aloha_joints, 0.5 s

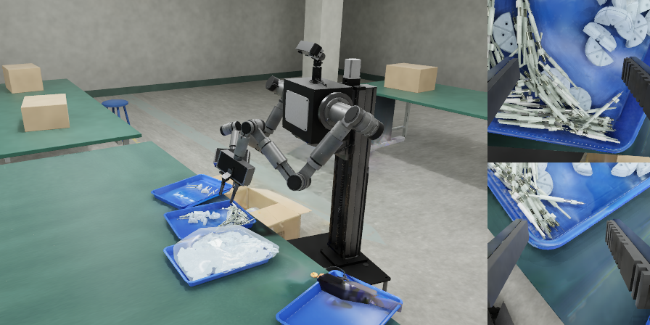R joints 118 -85 -107 -100 42 85 -30, 389 -57 94, 36 63 -69, 86 -51 -1, 44. L joints -123 -103 138 -100 -12 115 -83, 453 117 121, 24 -15 -96, 42 -87 24, 58. Camera 942 1677 864, -32 -88 -34, -94 34 0
[-2.143, -1.799, 2.406, -1.749, -0.213, 2.010, -1.450, 0.64, 2.054, -1.483, -1.863, -1.739, 0.729, 1.491, -0.531, 0.48]

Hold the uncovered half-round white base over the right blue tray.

[-2.160, -1.734, 2.326, -1.802, -0.245, 2.091, -1.351, 0.70, 2.169, -1.614, -1.973, -1.330, 0.815, 1.273, -0.790, 0.38]
